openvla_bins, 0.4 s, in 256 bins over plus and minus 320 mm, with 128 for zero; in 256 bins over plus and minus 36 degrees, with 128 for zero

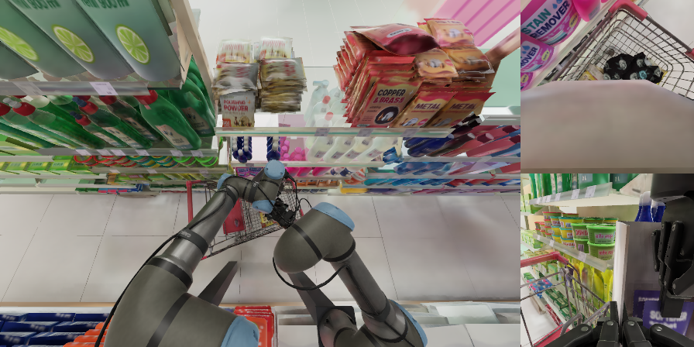R 29 155 800, -72 -58 39, 68 -70 21, 3. L 53 97 826, 2 36 93, 73 63 -26, 3. Camera 1011, 0 -34 -94

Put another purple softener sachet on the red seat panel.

128 128 128 128 128 128 0 126 116 93 129 124 117 0
